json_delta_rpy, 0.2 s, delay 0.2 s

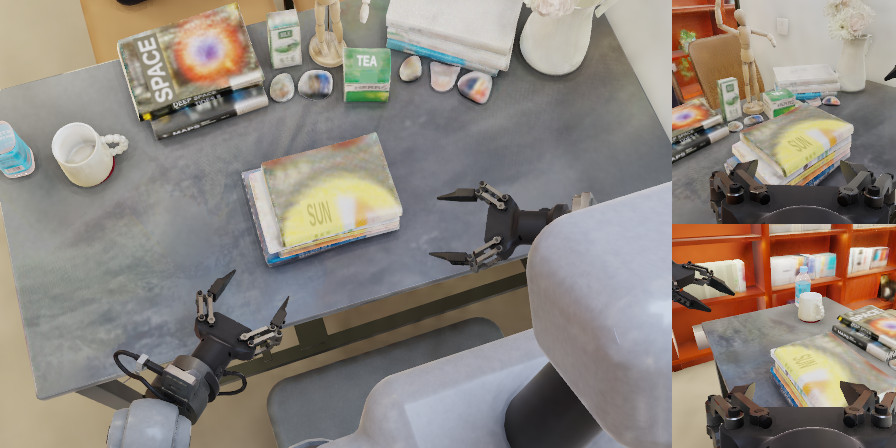R 320 -67 216, 43 80 -42, 88 -47 0, 89. L 313 210 218, 64 -64 -42, -71 -71 0, 89. Camera -8 200 1397, 30 -10 -95, -31 -95 0

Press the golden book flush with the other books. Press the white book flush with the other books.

{"done": true}
